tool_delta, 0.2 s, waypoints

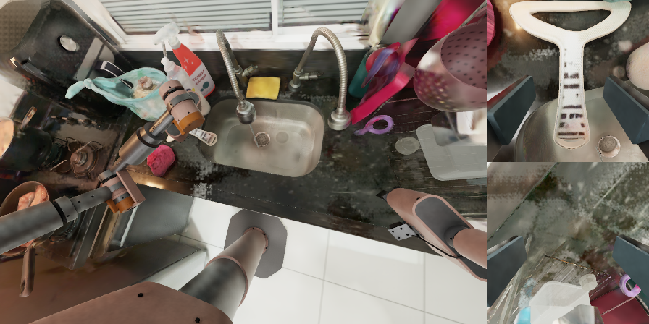R 276 495 -4, 6 96 26, -62 -17 77, 78. L -316 541 289, -36 92 18, 46 1 89, 63. Camera 752, -20 95 25, 98 20 0

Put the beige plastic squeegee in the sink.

R500498500 L500500500500500500499
